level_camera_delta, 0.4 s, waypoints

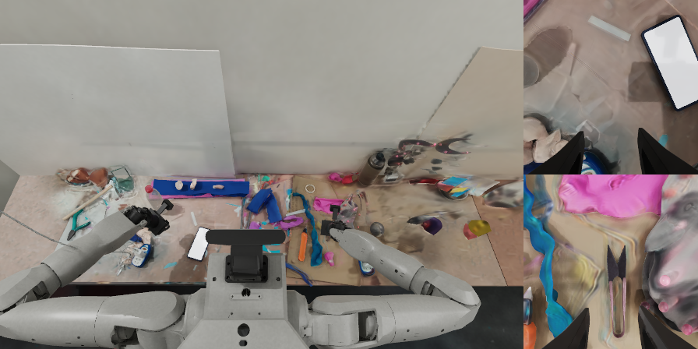R 321 1353 547, 5 89 46, 99 1 -12, 38. L -417 1267 522, 22 94 25, 74 0 -67, 42. Camera 1436, 0 85 52, 100 -1 0

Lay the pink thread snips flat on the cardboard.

R504458502501500498501 L500501501500502501501
